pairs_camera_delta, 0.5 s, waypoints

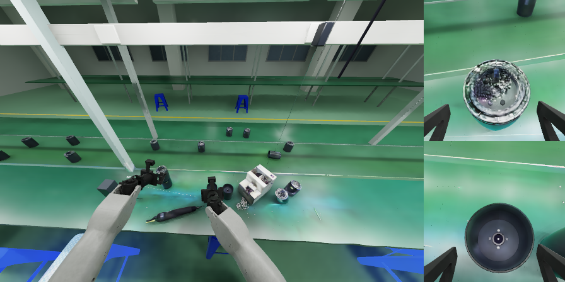R 0 309 737, -6 7 100, 100 -6 7, 81. L -332 202 738, 18 -4 98, 98 13 -18, 89. Base. Camera 789, 0 -79 -62

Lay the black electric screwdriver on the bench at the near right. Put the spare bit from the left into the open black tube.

R: position x=-21 y=+7 z=-56 rotation rx=-4.1 ry=-11.7 rz=-12.9 grip=-6 | L: position x=-8 y=+11 z=-37 rotation rx=-4.9 ry=+4.1 rz=+12.2 grip=-40
